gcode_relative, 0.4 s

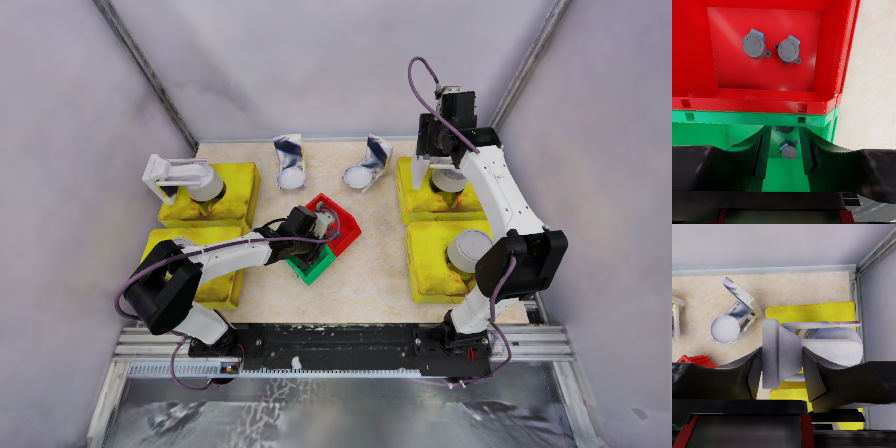R 468 -265 259, 78 -2 -62, -4 -100 -1, 55. L 260 78 33, 42 -36 -83, -65 -76 -1, 40. Camera -111 -23 857, 49 3 -87, 0 -100 -3

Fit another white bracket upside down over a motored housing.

T1 G91 G1 X-1.3 Y-0.4 Z-6.2 A0.1 B-0.2 C-0.1 S14.6
T2 G91 G1 X-0.2 Y-0.1 Z-0.3 A0.0 B0.0 C0.0 S39.7
